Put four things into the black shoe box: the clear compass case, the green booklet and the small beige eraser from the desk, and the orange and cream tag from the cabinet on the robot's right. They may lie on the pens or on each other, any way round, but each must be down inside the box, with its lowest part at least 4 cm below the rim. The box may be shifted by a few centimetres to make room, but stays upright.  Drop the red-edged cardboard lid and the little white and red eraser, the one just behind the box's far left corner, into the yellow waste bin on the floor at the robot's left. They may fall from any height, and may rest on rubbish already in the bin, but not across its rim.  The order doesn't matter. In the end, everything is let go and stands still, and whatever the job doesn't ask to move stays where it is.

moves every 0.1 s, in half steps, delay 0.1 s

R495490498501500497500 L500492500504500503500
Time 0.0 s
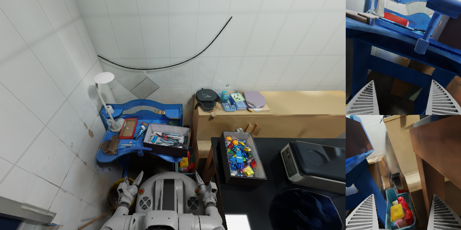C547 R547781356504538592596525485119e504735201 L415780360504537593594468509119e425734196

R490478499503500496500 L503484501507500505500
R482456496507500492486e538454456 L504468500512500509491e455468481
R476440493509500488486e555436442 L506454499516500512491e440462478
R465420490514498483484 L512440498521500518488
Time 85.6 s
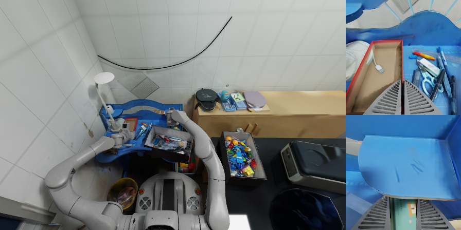C547 R491749456503584555600495501058e536679345 L405752438503570571600500496003e364658308

L500500500500500500505
L500494500
L501486497
L501470493
L499458489
L498448480
L498444471
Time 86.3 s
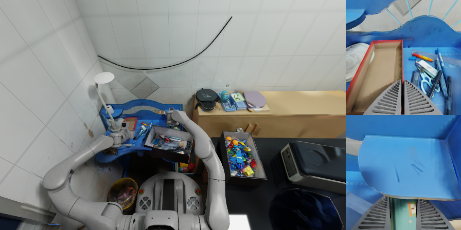C547 R491749456503584555600495501058e536679345 L405746436503571570600500496003e363657305

L499440469
L499440469
L500454475
L499466482
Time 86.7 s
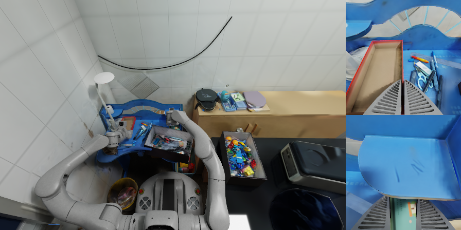C547 R491749456503584555600495501058e536679345 L405736430503571571600500496003e361656299

L500482491
L500492496
hold
hold
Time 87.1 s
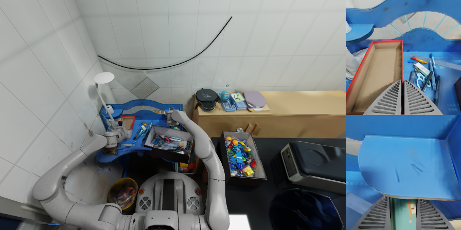C547 R491749456503584555600495501058e536679345 L405734428504570571600499496003e360656297

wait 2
R501504502
R502506504
R501508506
R501510506
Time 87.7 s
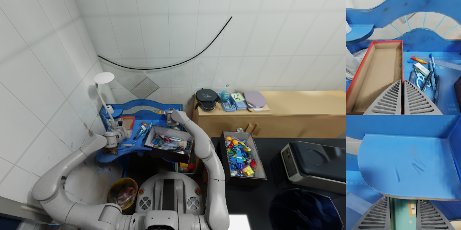C547 R491750456503584555600495502058e536680345 L405734428503570571600499496003e360656297

R503512505
R503508505
R504508507
R503510505
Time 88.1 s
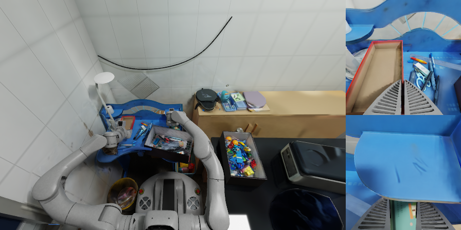C547 R491751457503584555600495502058e535681346 L405734428503570571600499496003e360656297

R503510505
R503508505
R505508504
R505510504
